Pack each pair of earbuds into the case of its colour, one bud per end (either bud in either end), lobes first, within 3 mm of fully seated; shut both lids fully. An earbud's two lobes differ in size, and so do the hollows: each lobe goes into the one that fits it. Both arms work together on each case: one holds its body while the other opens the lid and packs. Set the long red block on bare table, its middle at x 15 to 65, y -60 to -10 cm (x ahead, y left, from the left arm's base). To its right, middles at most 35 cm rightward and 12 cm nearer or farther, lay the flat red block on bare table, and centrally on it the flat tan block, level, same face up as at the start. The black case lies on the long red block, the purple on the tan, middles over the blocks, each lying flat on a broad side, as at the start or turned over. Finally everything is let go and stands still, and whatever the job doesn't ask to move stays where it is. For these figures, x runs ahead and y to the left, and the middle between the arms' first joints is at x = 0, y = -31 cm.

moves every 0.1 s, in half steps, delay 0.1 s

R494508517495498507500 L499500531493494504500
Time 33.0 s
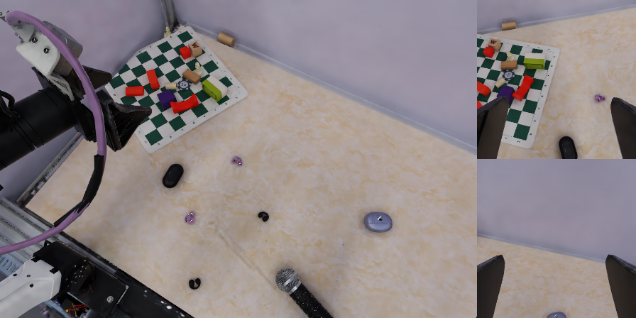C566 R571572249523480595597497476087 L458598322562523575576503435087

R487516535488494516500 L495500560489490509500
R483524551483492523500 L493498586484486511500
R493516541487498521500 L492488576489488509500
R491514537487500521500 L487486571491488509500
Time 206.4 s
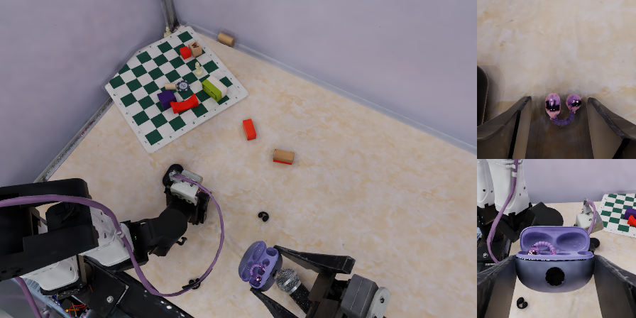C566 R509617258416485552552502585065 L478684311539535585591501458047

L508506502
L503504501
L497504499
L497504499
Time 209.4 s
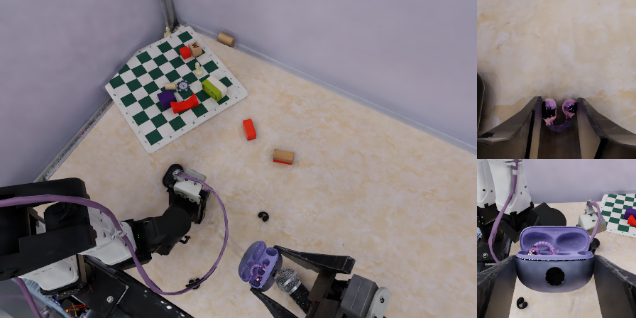C566 R509617258416485552552502585065 L479684311539536585591502458029

hold
hold
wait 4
L504468503
L506438503
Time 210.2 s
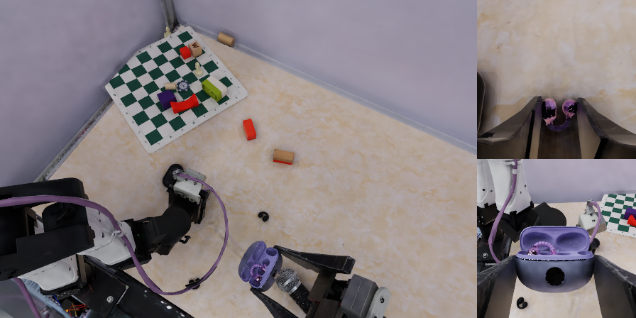C566 R509617258416485552552502585065 L479684311539537585591502458029

L508438502
L526420506503506496490
L540424505501510502490
L537434505500512504490
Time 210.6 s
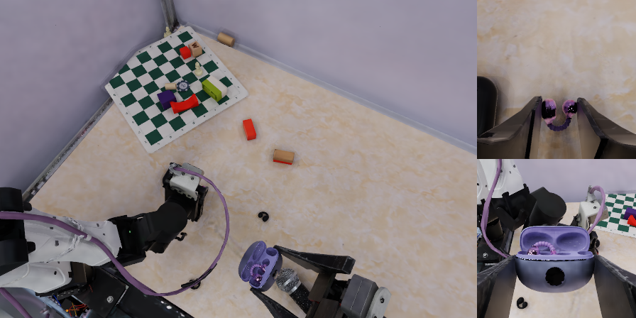C566 R509617258416485552552502585065 L479676310539538583590502456029

L558426505503520505490
L567432501504528511490
L572442501503530514490
L578428500504536511490
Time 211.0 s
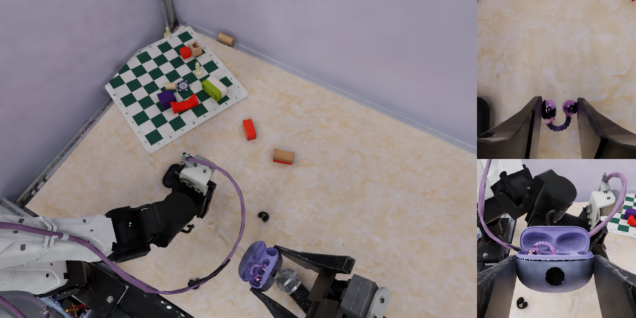C566 R509617258416485552552502585065 L485668310545542579586506449029

L580422496504538511490
L571424497505536509490
L572412494506538506490
L570408491506540506490
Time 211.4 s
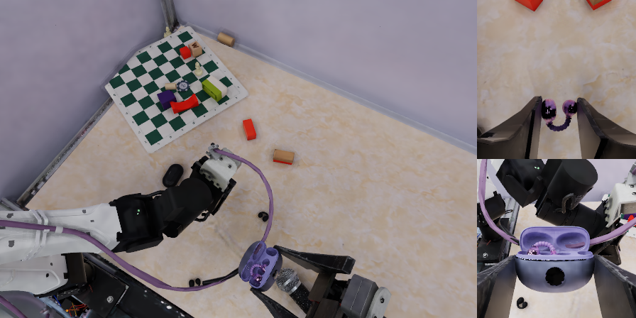C566 R509617258416485552552502585065 L494661309553548570575511435029

L561412491507536505490
L562400488510540501490
L557398484510542501490
L550404486510538501490
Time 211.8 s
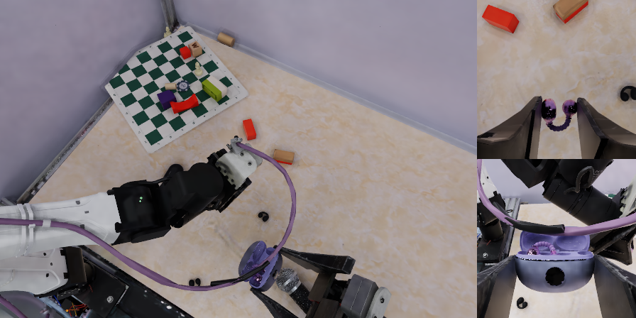C566 R509617258416485552552502585065 L501653307561553559562515423029

L549392482510542501490
L545390475508546502490
L541390466507552505490
L538394461508556507490
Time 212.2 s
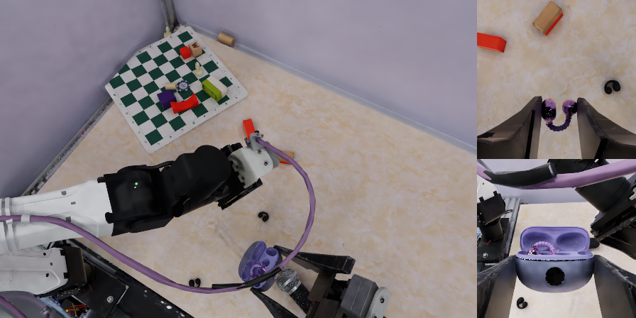C566 R509617258416485552552502585065 L506642304568557547546518413029

L527410453506558510490
L517422449504558511490
L511434446501558513490
L508444445499558514490
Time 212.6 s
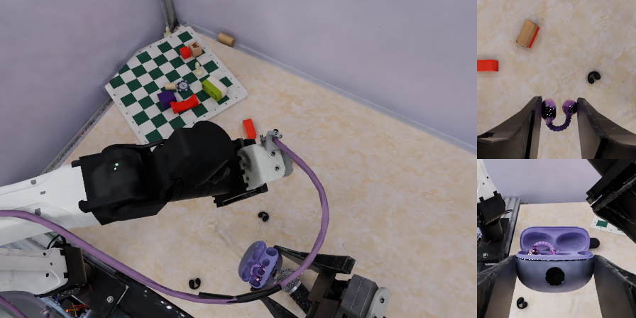C566 R509617258416485552552502585065 L508630297574561529522519404029

L504454441496560514490
L500460438496560514490
L493462435492560511490
L492458431491560509490
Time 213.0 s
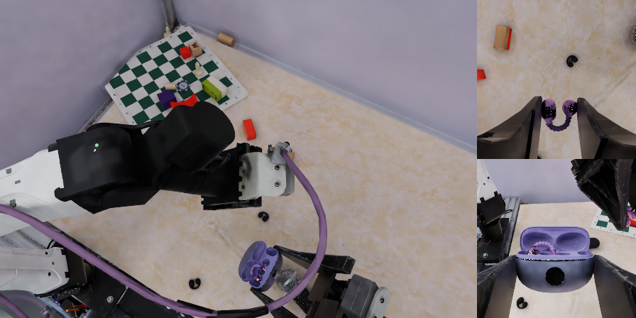C566 R509617258416485552552502585065 L506623289572569507495516401029

L488454429488560507490
L484452426487560505490
L484446422483558503490
L486440418481558499490
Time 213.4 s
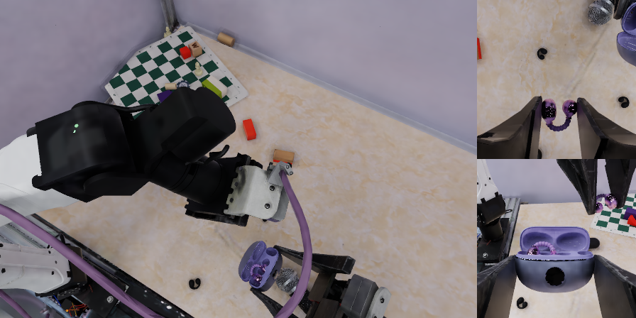C566 R509617258416485552552502585065 L502617279566574485470508405029

L495452434485546497490
L519454439488536495490
L534458447491526496490
L551454451493520492490
